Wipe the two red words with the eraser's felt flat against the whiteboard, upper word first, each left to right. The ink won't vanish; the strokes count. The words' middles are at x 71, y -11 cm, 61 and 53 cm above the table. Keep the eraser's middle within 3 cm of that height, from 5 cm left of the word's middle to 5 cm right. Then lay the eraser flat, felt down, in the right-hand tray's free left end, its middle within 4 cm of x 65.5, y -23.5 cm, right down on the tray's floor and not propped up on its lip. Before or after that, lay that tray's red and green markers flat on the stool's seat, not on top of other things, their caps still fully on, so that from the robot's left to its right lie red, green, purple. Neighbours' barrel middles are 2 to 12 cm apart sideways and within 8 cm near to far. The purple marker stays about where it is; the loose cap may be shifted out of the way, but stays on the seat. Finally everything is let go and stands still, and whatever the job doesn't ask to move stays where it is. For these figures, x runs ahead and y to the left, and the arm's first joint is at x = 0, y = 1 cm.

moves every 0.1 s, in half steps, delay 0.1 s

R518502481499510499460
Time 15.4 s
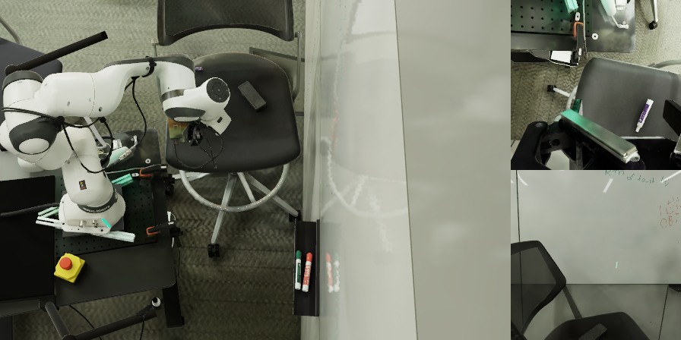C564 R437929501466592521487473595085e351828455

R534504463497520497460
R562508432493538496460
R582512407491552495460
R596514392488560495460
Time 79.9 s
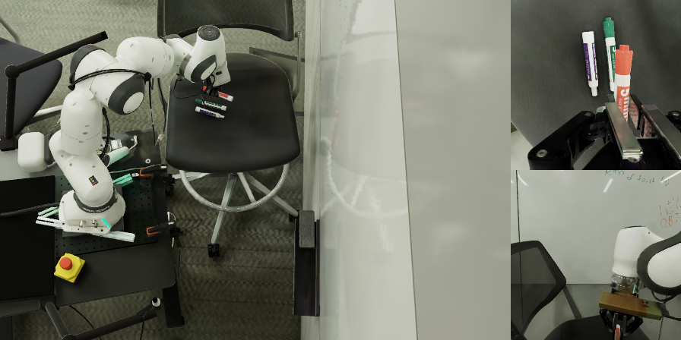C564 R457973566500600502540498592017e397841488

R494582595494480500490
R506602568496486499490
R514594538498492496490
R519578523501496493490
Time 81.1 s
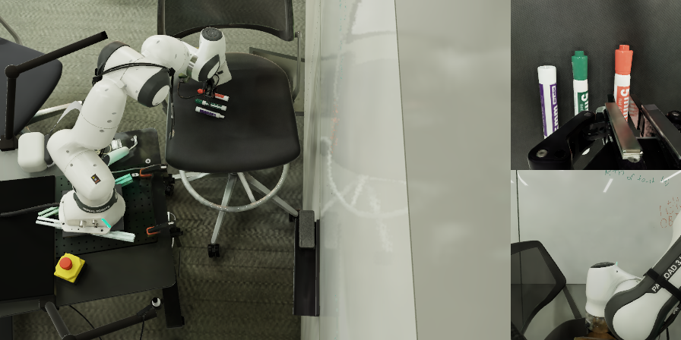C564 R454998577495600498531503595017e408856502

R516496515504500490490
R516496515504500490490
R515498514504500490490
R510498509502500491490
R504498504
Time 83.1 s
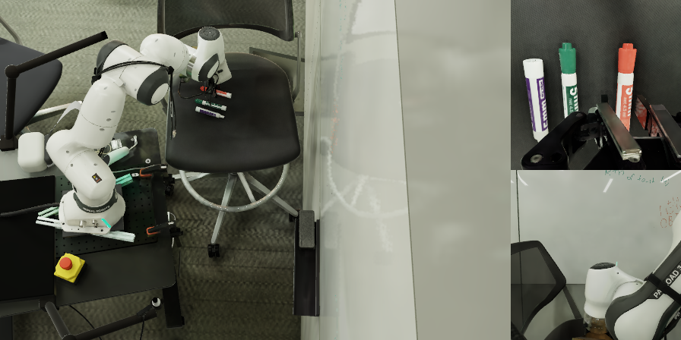C564 R456998579500600500531500595031e407857503

R496496499
R496496499
R496496499
R496496499
R496496499
R497476500
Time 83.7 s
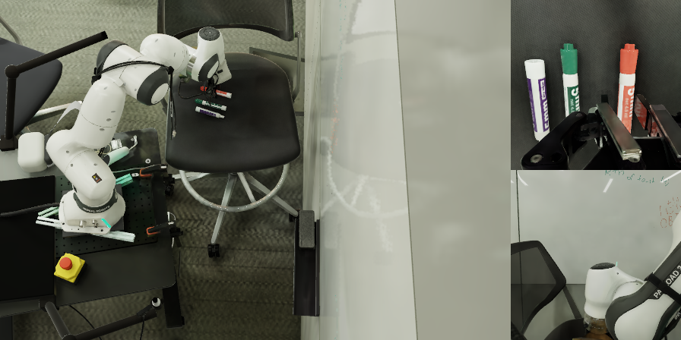C564 R456998579500600500531500595031e407857503

R499458501
R500426500501500501506
R500400500501500501506
R499382499501500501533
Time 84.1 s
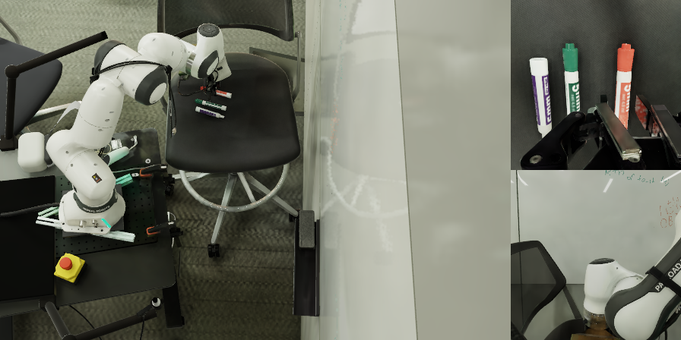C564 R456991579500600499531501595037e405853501

R496374496501500501529
R494386495503500503540
R493404493503498503536
R491442492503498503527
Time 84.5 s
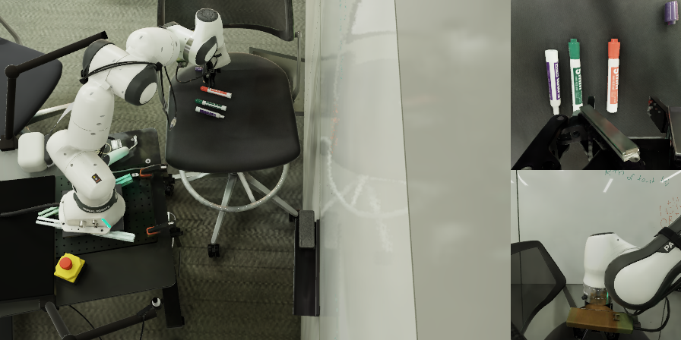C564 R457973580501600499532501595068e400847496

R493472493502498504518
R491494495502498504509
R494502497503498506500
R496504499504496504500
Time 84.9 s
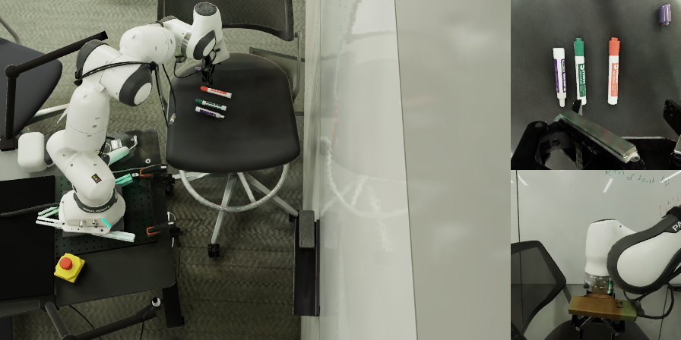C564 R456970579501600498532501595086e398844494

R497502500504496504500
hold
hold
R500498506
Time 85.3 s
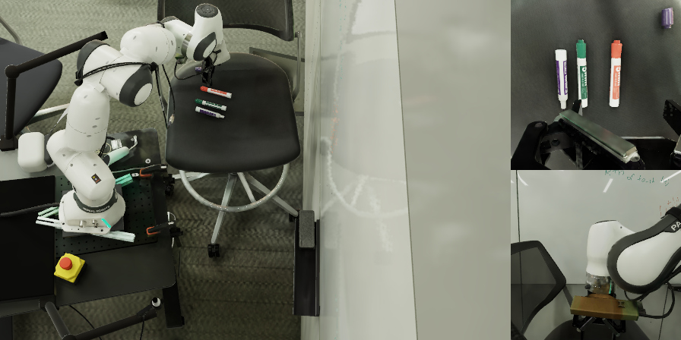C564 R456970578499600499531501595086e398844494

R500498506
R502498504
R503498503
hold
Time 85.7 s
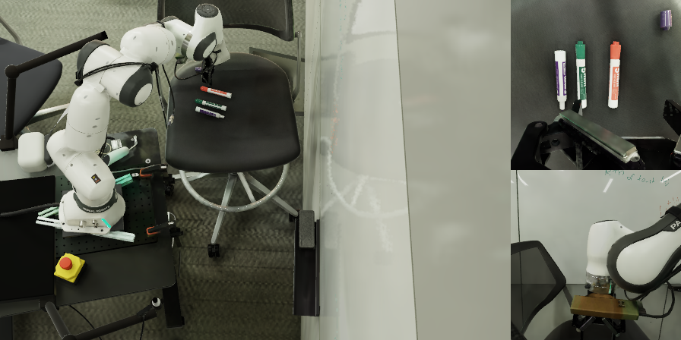C564 R456970579499600500530501595086e398844494

hold
hold
hold
hold
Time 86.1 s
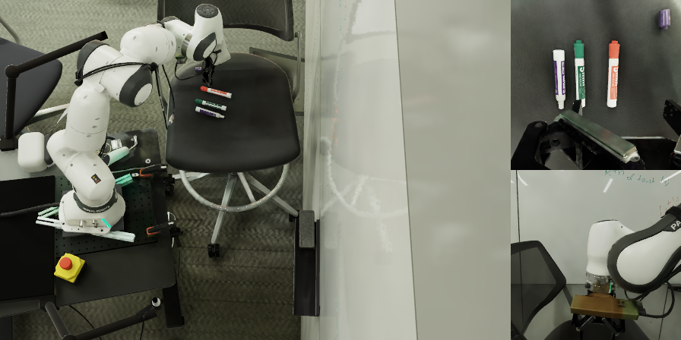C564 R456970579499600500530500595086e398844494

hold
hold
hold
hold
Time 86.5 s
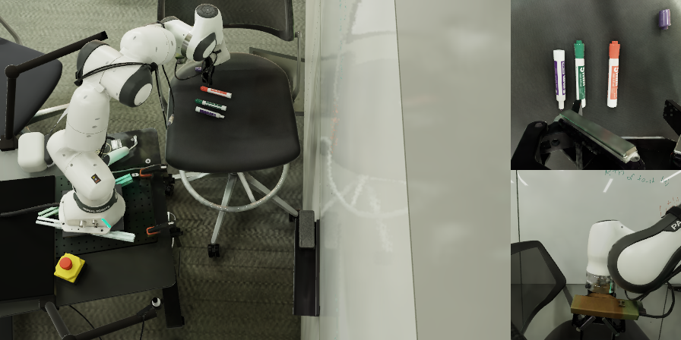C564 R456970579499600500530500595086e398844494

hold
hold
hold
hold
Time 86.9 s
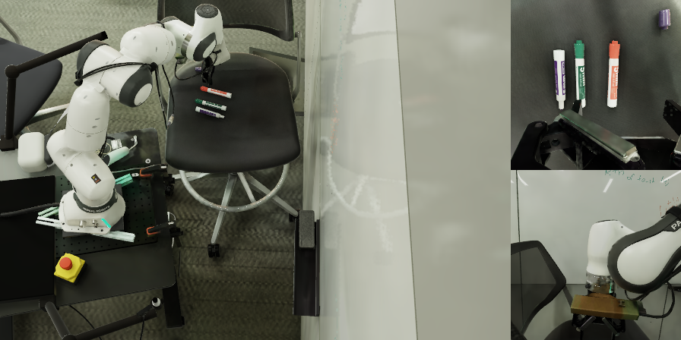C564 R456970579499600500530500595086e398844494

hold
hold
hold
hold
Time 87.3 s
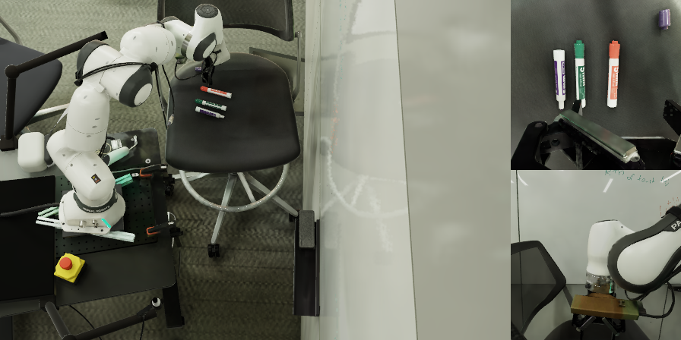C564 R456970579499600500530500595086e398844494

done
